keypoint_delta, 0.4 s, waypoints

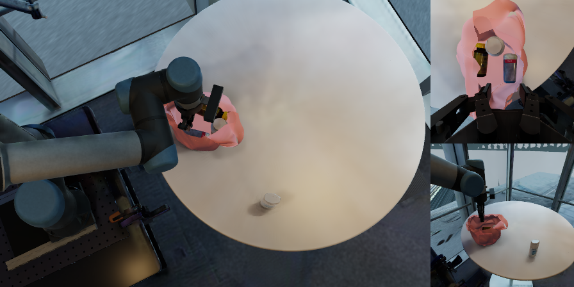R -69 1195 393, 0 100 0, -28 0 -96, 47. Camera 1395, 0 97 25, 100 0 0

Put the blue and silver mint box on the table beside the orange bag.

R502573506497501486505501515
